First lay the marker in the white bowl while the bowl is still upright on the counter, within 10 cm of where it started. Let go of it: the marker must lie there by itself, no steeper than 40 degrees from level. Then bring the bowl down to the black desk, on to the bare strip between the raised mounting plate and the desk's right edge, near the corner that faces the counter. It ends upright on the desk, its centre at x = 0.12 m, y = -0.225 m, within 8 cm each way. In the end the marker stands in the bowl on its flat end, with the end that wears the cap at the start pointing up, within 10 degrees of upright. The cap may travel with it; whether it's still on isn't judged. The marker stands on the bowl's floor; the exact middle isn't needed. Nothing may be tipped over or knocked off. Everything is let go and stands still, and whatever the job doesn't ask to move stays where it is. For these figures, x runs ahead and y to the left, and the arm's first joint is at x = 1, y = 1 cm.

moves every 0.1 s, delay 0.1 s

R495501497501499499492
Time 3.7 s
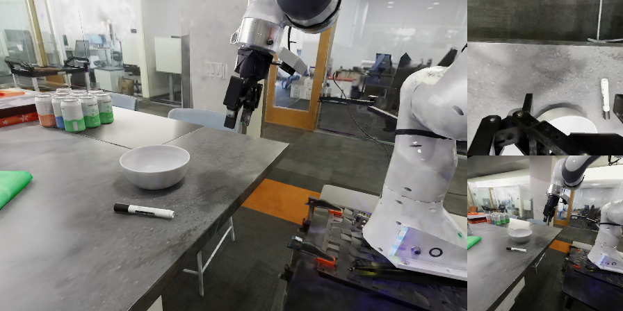C524 R501551395480597487462480410088e620445370

R491503494501498499492
R478506487503496498485
R466508481505495497492
R451511473507493495485
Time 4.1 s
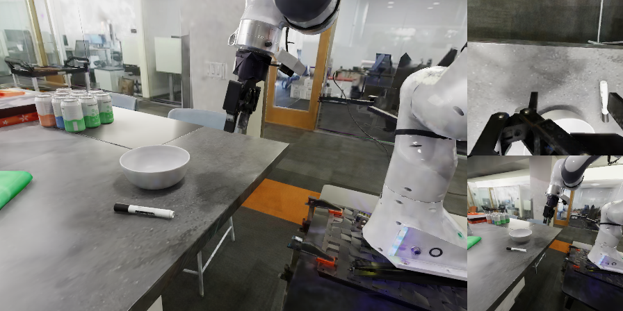C524 R500552393481597488463481409075e618445370

R441515469508492494492
R434517467509491493485
R430519467509491492492
R429520467509492492486
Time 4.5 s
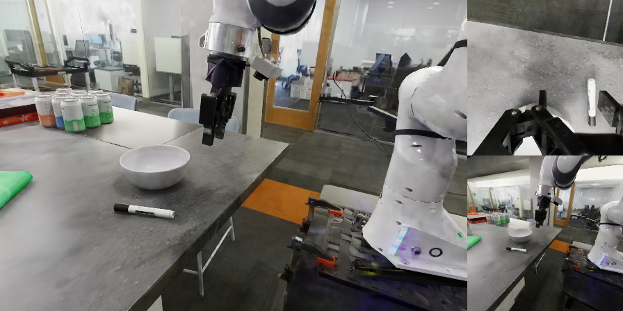C524 R487555384487599494471490405058e603442372

R428520467509492492492
R429520467508492492486
R431519467508492492492
R437517470508492492494
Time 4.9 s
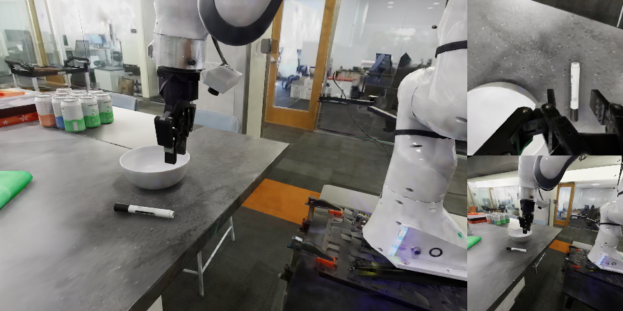C524 R469560374493600502480500402042e581444375

R442515473508493492500
R454511480506495493500
R464507486505497495500
R476503494504499496500
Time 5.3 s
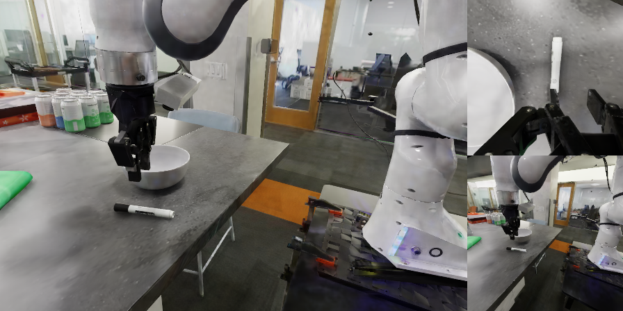C524 R454565365499600507489507401039e564449376

R486499499503500497500
R493497501503501498500
R496495502503501499500
R498495502503501499500
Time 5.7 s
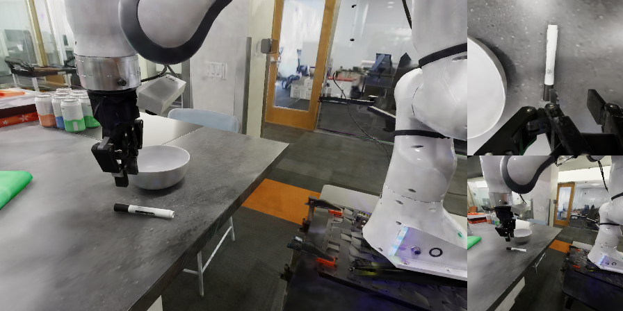C524 R450566364500600508490508401039e558452376

R499496501503501499500
R499497500
hold
hold
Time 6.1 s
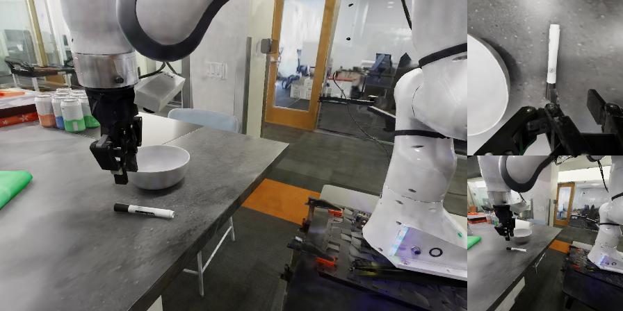C524 R450565364501599510489510401039e558452376

hold
hold
hold
hold
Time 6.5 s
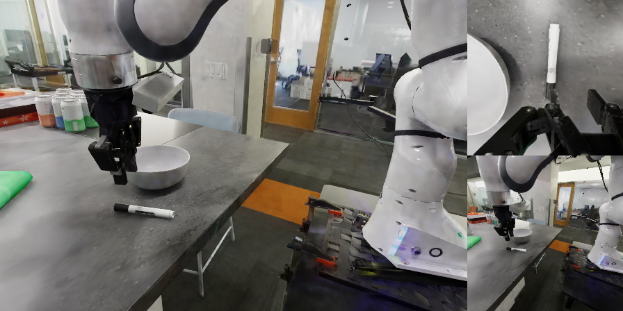C524 R450566364501599511489511401039e557452376

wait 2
R503514504
R506528508
R507531508500501500500
R508539510
R507539511500502502500
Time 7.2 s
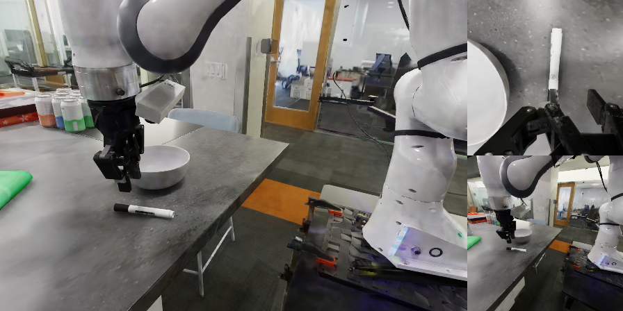C524 R451571365503599511489512401039e555453376

R507537511500502503500
R506526508
R505522507
R504518506
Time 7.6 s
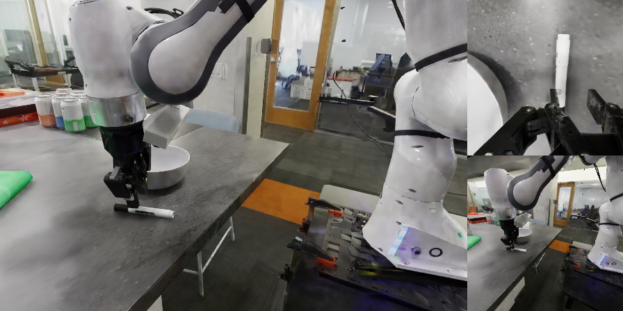C524 R453582367504599512487512402039e552456377

R504516506
R504516506
R504514506
R504513505
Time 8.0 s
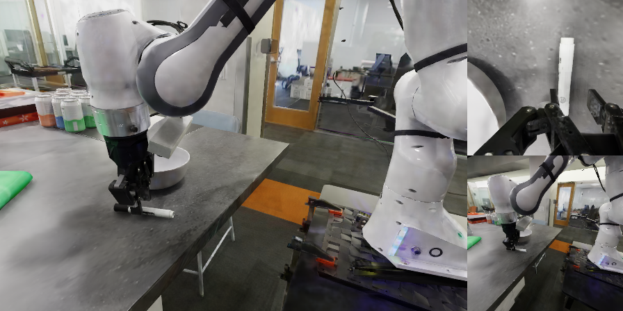C524 R454585368504599512487512402039e551456377

R503512505500501502500
R503512505
R502511505
R502509504500500503500
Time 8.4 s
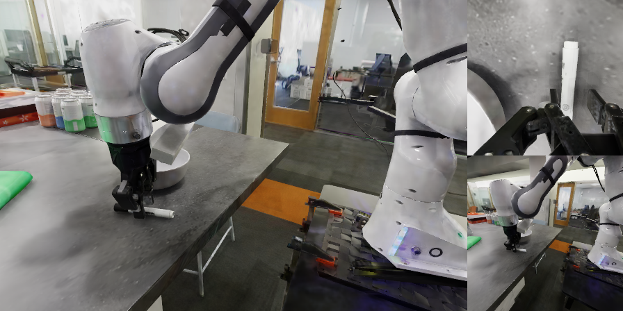C524 R455588369505599512487513402039e550457378

R501506503500500503500
R501504502499500503500
R501502502499500503500
R501502502499500503500
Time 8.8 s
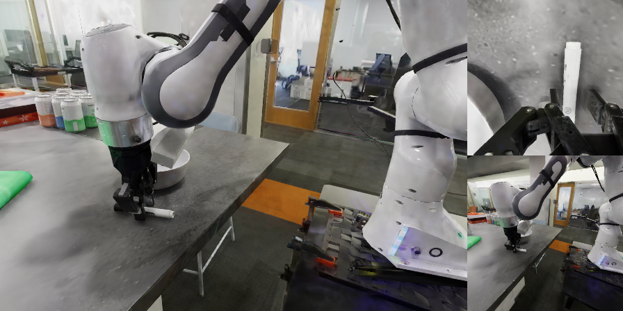C524 R455589369505599513487513402039e549457378

R501502502499500503500
R502502502
R503500501
R503499501
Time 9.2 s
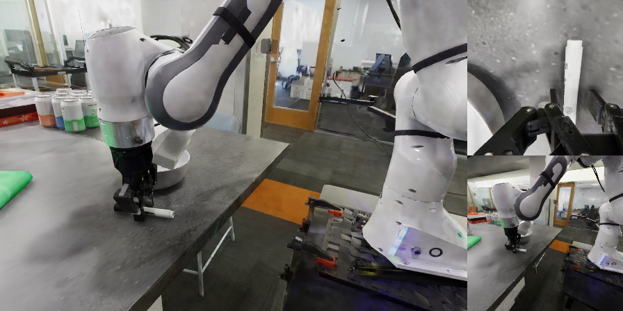C524 R454590370502599512486512402039e549457378

R504499500
R504499500
R503499500
R502499500
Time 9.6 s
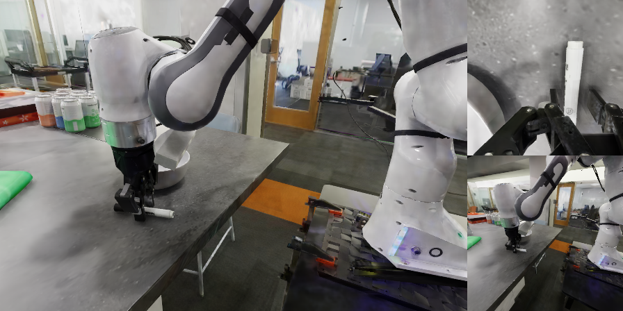C524 R455590370502599512486512402039e550457378

hold
hold
hold
hold
R500499499500500500461
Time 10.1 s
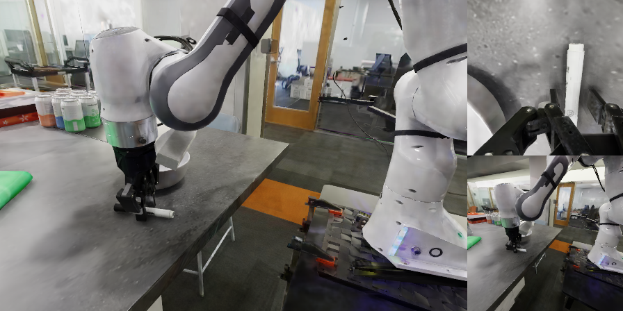C524 R455590370502599512486512402039e550457378

R500499499500500500461
R500499500500500500464
R500500500500500500475
R500499500500500500485
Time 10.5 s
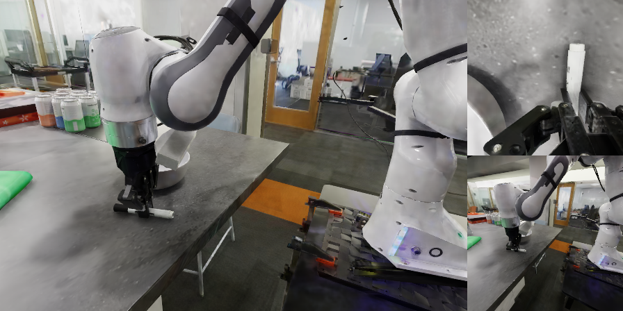C524 R455590370502599512487512402015e550457378

R500499500500500500485
R500499500500500500485
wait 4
R500496500
R500491500
R500479500499500500490
R501468500497500500490
R503454501494499499490
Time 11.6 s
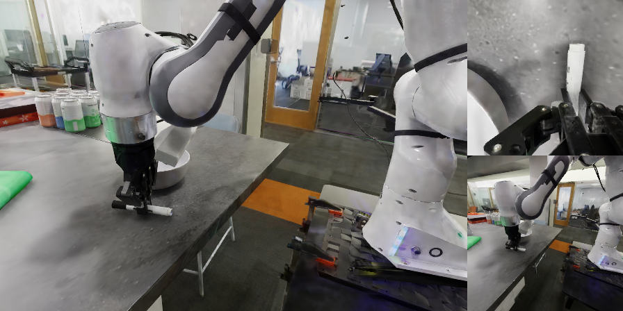C524 R454587370500599512486512402015e552456378

R503444503492498499490
R503445515491492499490
R501450524491487499490
R499466540493478498490
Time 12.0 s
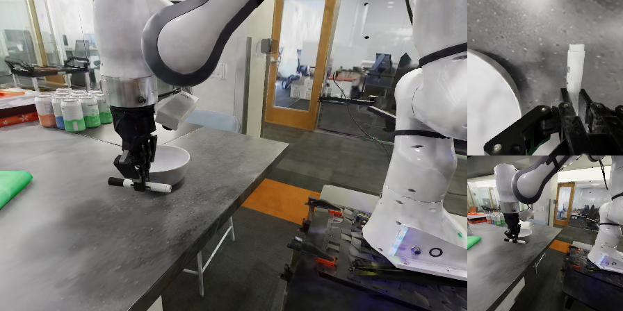C524 R454572371499600505489505401015e559451378

R496479551495472498490
R493490560497467498490
R491496564498464498490
R490499560498466497490
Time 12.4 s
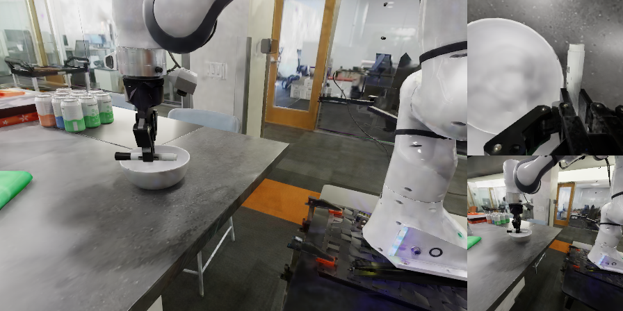C524 R454565387498600502515502401015e564449381

R488500554498468497490
R487502540497475498490
R487503529497481498490
R489504515497488498490
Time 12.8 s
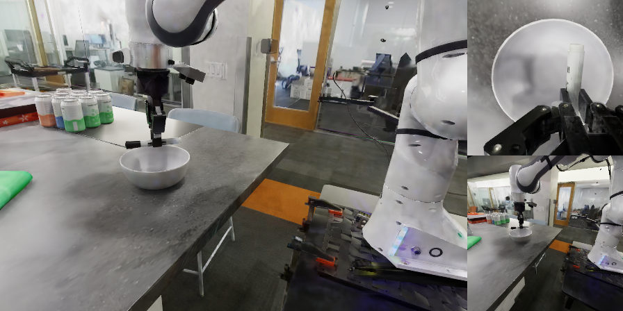C524 R453563405498600502545503411015e563450385

R491504506497493498490
R491503502498496498490
R492503500498497498490
R492502500498498499490
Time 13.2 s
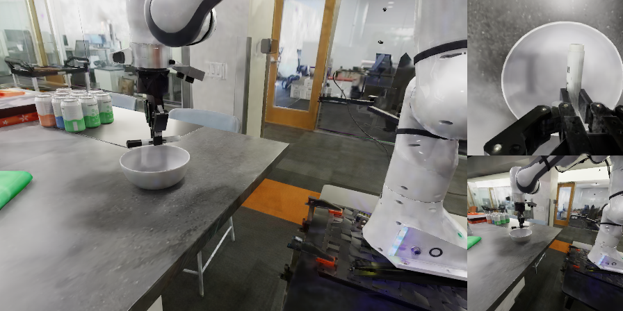C524 R453564406499600502549502413015e562450386

R492503500498498499490
R493503500
R495503500
R497502500
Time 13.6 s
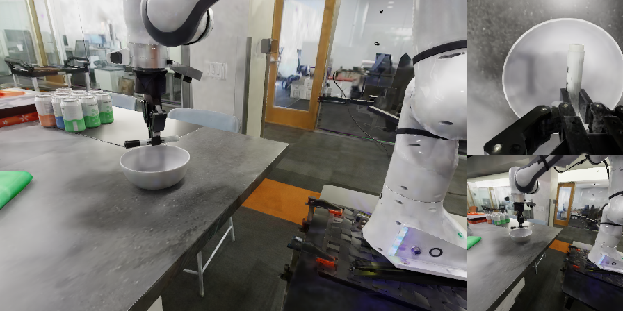C524 R452564406500600501551501414015e561451387

hold
hold
R501498500
R502498500
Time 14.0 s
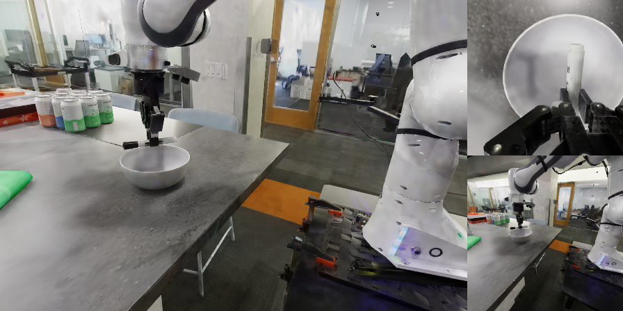C524 R451565406500600500551500414015e560452388

R502499500
R502499500
R502499500
R502499500
R502499500
R502499500
R502499500
R502499500
R502499500
R502499500
R502500500
R502500500
R502501500
hold
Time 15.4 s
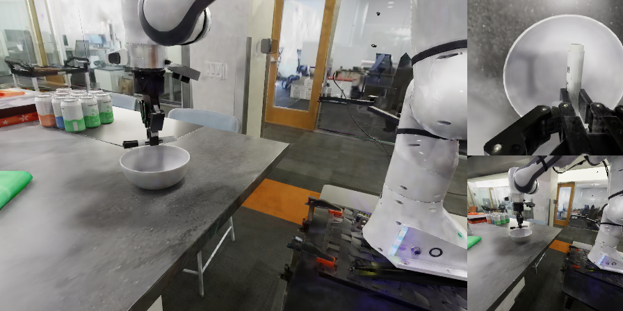C524 R451564406500600500551500414015e560452388

hold
hold
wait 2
R500515501
R500528502
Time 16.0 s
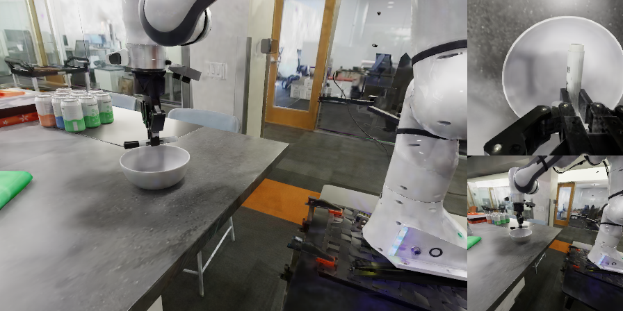C524 R451564406500600500551500414015e560452388

R500538502
R496534503
R494533504
R492529505
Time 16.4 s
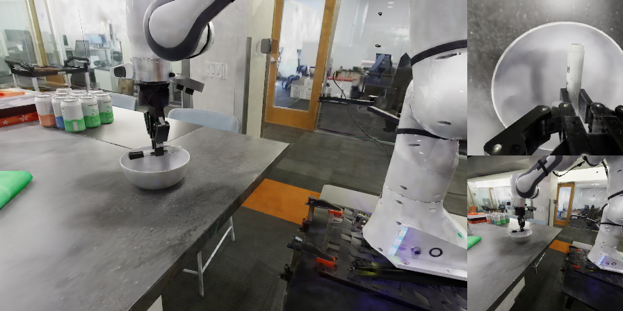C524 R454572406501600499551499414015e559453388

R492526505
R492524505
R492522505
R492519505
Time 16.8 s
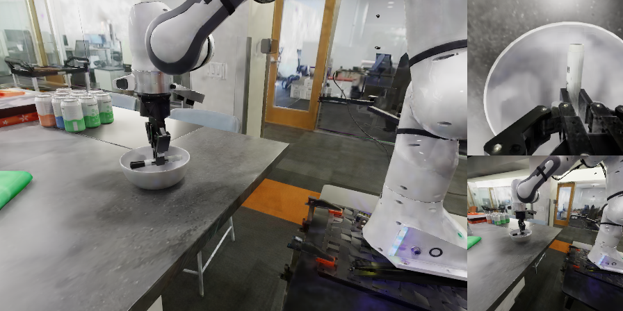C524 R454578406501600498550498413015e556454389

R492518505
R493517505
R493517505
R493515505
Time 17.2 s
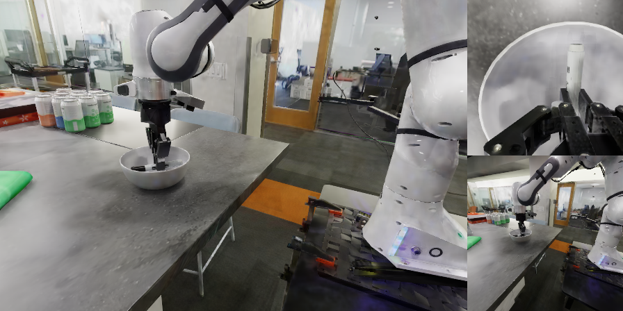C524 R454581406501600498550497413015e555455390

R492512505
R492510505
R492508505503499501490
R492507505503499501490
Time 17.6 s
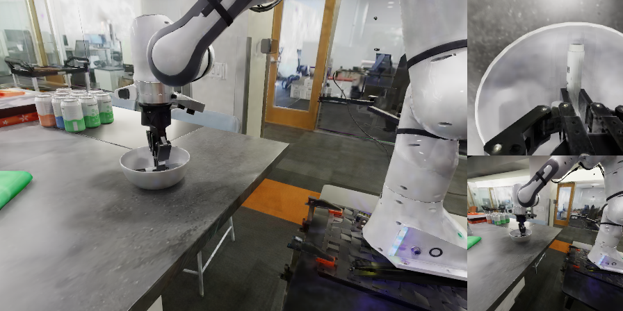C524 R454583406501600498550497413015e554456391

R492507505
R493507503
R494505502
R495502500
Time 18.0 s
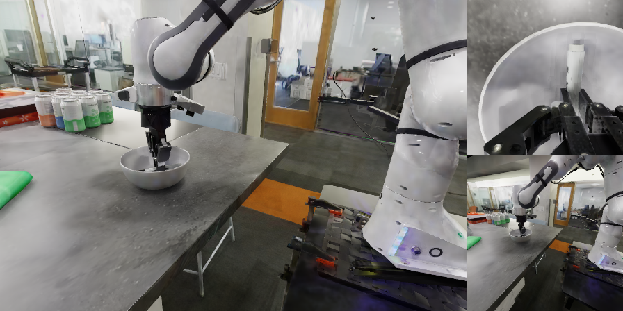C524 R453584407500600500551499414015e553456391

R495500499
R497498500
R498499499
hold
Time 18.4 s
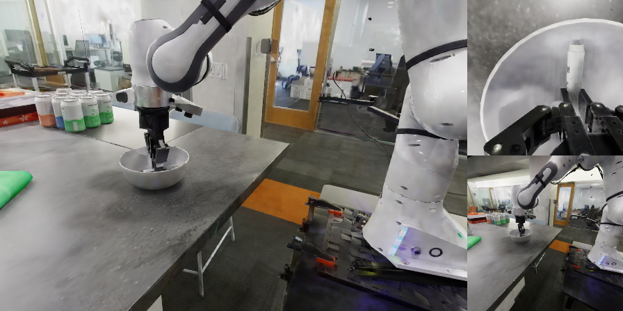C524 R452585407500600500551500414015e552457391

hold
hold
R501500500499500499519
R500499500499500500519
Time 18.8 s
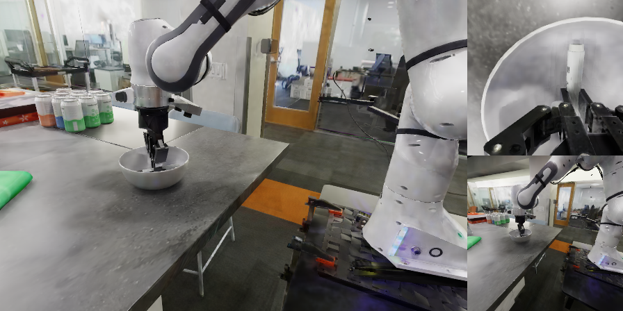C524 R452585407500600500551500414015e552457391

R501493500499500499519
R501487500499500499510
R502475501499506499500
R503465501499511499500
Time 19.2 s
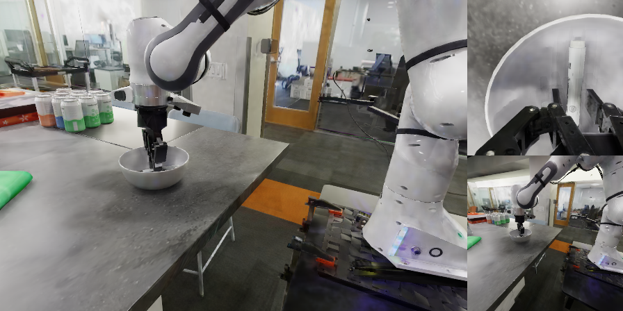C524 R451584408499600501550501413034e552457391

R504457503499523499500
R504452504499533499500
R504459505500545499500
R503467506500553499500
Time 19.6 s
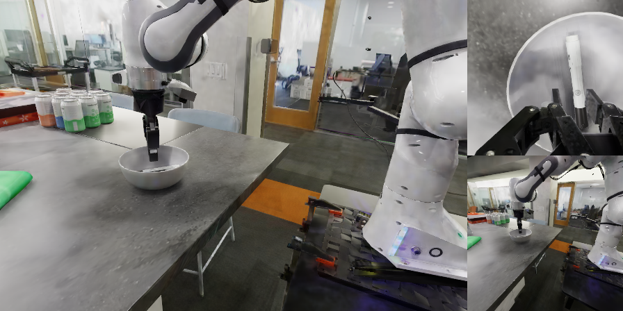C524 R449574410500600502529502404034e554455390

R502480506501558498500
R500489507501560497500
R499494508501560497505
R497498509502561496505
